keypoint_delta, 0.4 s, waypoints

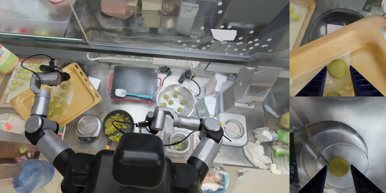R 68 1148 205, -15 99 -1, -9 -1 100, 49. L -537 1027 519, -13 86 50, 97 0 25, 47. Camera 1195, 1 94 35, 100 -2 0

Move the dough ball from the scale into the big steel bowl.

R500500500500500505501501495 L499503499504501502495501499
